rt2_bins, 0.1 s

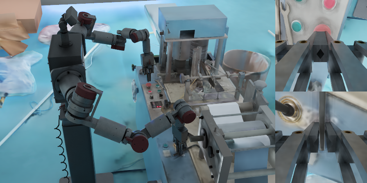R 513 -342 15, 10 11 -99, 39 -92 -6, 10. L 450 321 71, 8 0 -100, -98 -20 -8, 0. Camera 115 -1553 1267, 11 82 -56, 99 -14 0

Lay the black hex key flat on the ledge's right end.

0 128 127 129 128 128 128 255 128 128 128 128 128 128 255
